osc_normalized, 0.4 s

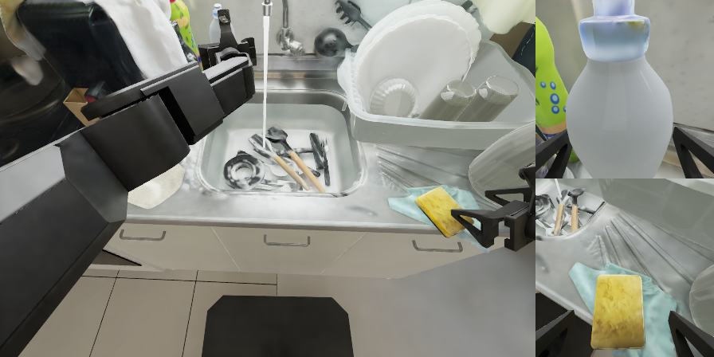R 419 -372 215, 66 32 -69, 45 -89 1, 90. L 862 160 267, 93 29 -21, 29 -96 -3, 96. Base. Camera 220 25 649, 50 2 -86, 2 -100 -1

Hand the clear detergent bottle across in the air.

[0.000, -0.004, 0.024, -0.005, -0.002, 0.003, -0.81, 0.015, 0.023, -0.002, 0.006, 0.002, 0.010, -0.93, 0.000, 0.000, 0.000]
